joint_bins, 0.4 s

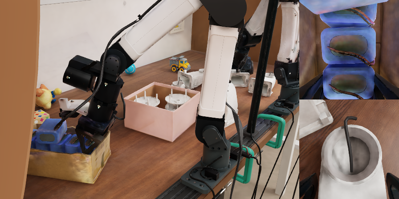R joints -23 96 36 3 21 28, 291 -439 33, 33 -53 -78, -85 -53 1, 85. L joints 32 86 47 -30 1 4, 265 408 72, 30 16 -94, 47 -88 0, 57. Camera -289 807 480, 61 -69 -40, -75 -66 -1

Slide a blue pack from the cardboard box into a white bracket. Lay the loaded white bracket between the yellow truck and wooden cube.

128 128 128 129 129 128 92 129 107 135 118 129 128 41
